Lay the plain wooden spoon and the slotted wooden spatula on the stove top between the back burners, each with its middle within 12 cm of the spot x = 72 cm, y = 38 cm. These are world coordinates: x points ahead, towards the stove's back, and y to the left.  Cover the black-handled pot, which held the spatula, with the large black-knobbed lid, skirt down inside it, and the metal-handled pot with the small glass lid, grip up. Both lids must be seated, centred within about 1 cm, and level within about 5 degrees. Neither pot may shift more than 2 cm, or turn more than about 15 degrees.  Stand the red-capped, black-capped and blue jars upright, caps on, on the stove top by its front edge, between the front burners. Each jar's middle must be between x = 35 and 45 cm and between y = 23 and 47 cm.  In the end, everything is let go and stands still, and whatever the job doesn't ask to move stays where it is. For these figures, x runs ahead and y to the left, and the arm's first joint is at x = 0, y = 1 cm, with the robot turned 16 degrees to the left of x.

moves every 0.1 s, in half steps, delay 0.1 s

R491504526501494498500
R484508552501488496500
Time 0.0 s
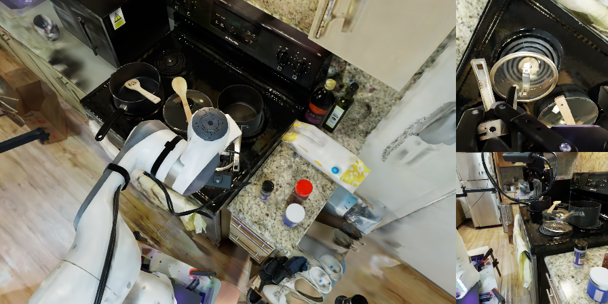C564 R487705345490596526401487510088e436632223

R469514600502478494500
R461520640502472491500
R455524672504466490500
R453526689504462490500
R455528696504460490500
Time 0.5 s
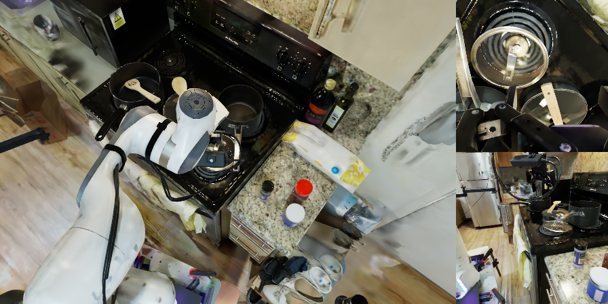C564 R480708361491596526400492496088e441629234

R456528697504460490500
R463524684502464491500
R466520671504466493500
R476512635504474495500
R485506603504480495500
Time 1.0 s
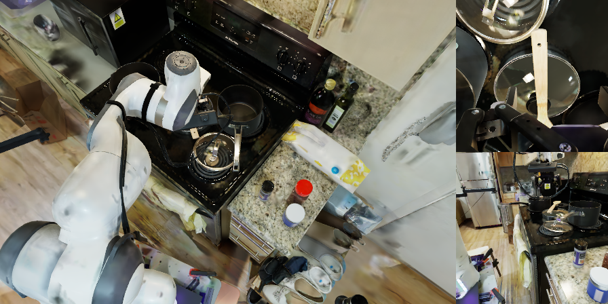C564 R470714391492597524403498474088e445626260

R495498567504488498500
R499492541506492500500
R500488524504496501500
R498488517504496501500
R498488514
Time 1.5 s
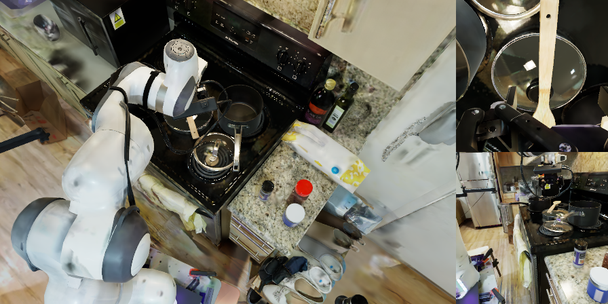C564 R469715400492597524405500469088e446628270

R498490511
R496494510
R499498507
R499500504
hold
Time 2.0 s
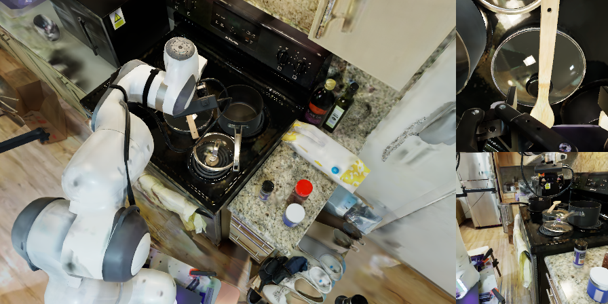C564 R469714401492596525405500468088e446628270

hold
hold
hold
R499522507500502500488
R500542516500502500487
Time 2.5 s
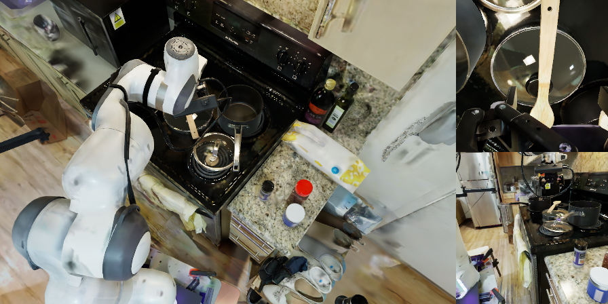C564 R469714402491596525405500468087e446628271

R498576527500502500470
R495600533500502500480
R494608532500502500477
R493604526500500500486
R494584519500500500495
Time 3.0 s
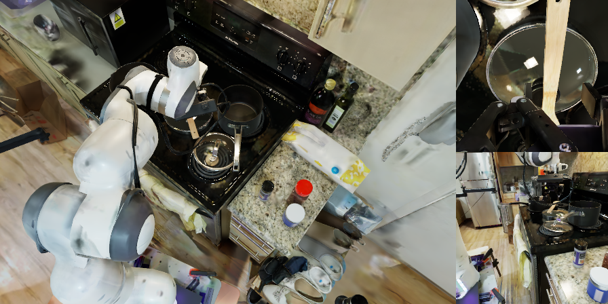C564 R468727407491596525405500469054e446630279

R494566513
R495544506
R495530503
R496516499
R497506497
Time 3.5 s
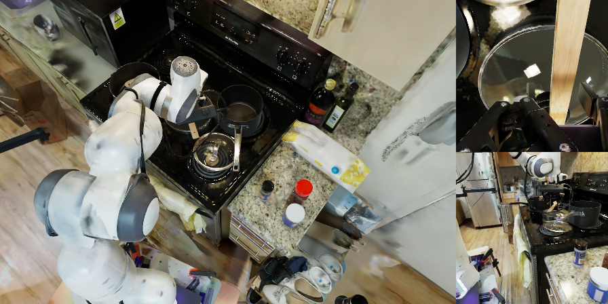C564 R468739410491597525405499469052e447633286

R497502495
R497500495
R497500495503500500460
R497500495503500500460
R495500493501500498460
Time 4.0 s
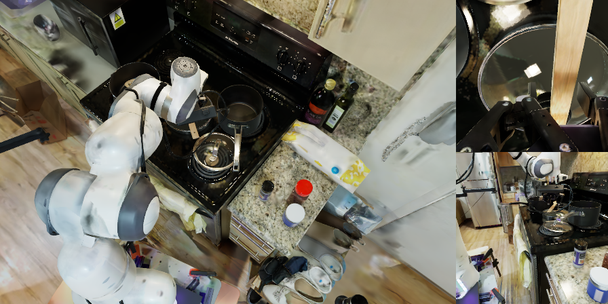C564 R468739411491596525405499469044e447633287

R497502492500500500461
R497500492500500500470
R498498493500500500478
R498498493500500500478
R498498493500500500478
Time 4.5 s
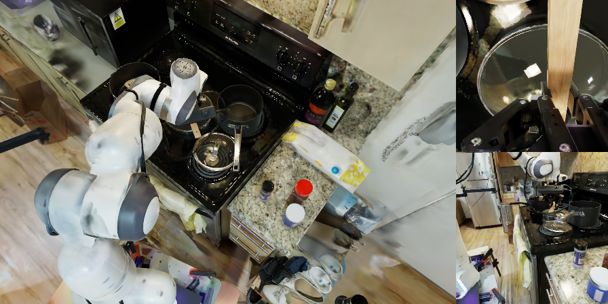C564 R468740411491596526405500469022e446633286

R498498493
R498498496
hold
hold
R502474501
